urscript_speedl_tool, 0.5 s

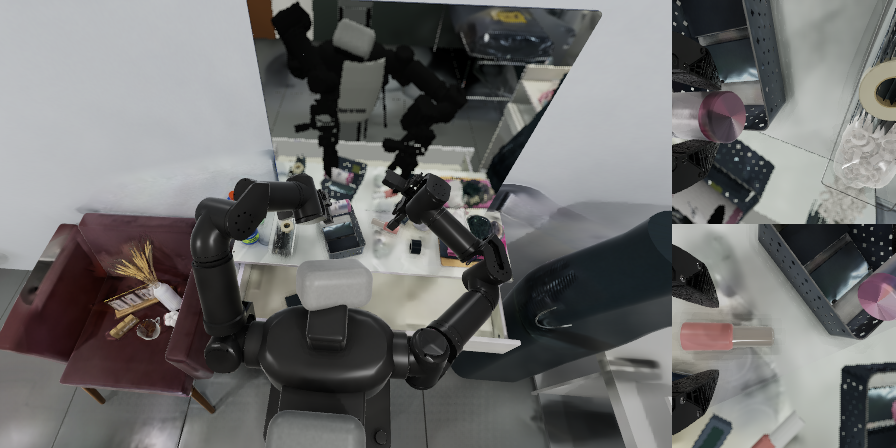R 214 1070 719, -31 94 14, 41 0 91, 64. L -18 1026 731, 18 86 47, -24 -42 87, 45. Camera 1129, 1 84 55, 100 -1 0

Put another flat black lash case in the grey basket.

speedl(in_tool([0.000, 0.000, 0.000, 0.00, 0.00, 0.00]), a=5) # right
rq_move(80) # right
speedl(in_tool([0.006, -0.013, 0.032, 0.00, 0.00, 0.00]), a=5) # left
rq_move(160) # left
